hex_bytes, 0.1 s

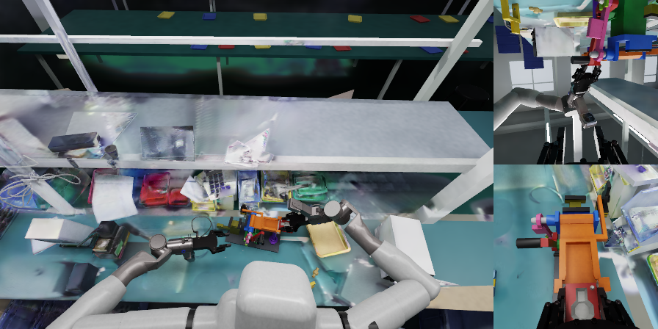R 177 983 458, -68 72 14, 20 0 98, 40. L -73 920 357, 96 20 20, -21 0 98, 37. Camera 1192, 1 77 63, 100 -1 0

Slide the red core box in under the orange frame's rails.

8197FF819800800800FFF800800800800800800752
